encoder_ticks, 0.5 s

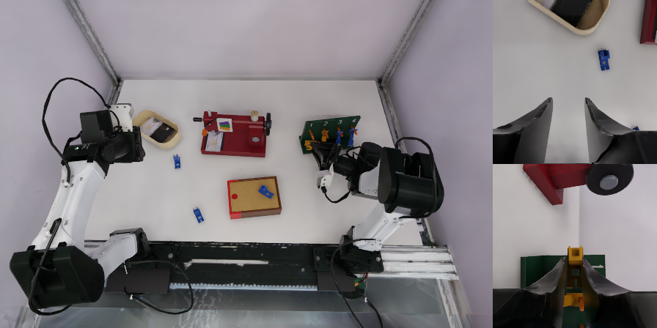R joints -12 99 22 49 -72 -104, 340 -226 98, 46 88 -15, 26 3 97, 14. L joints 7 60 50 -39 5 6, 274 331 176, 67 0 -74, 0 -100 0, 35. Camera -147 -22 874, 48 2 -88, 2 -100 -1
1915,3176,2293,2607,1227,865,14,2133,2735,2621,1609,2105,2117,35

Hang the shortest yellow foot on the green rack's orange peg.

1928,3191,2300,2658,1256,896,0,2133,2735,2621,1609,2105,2117,36
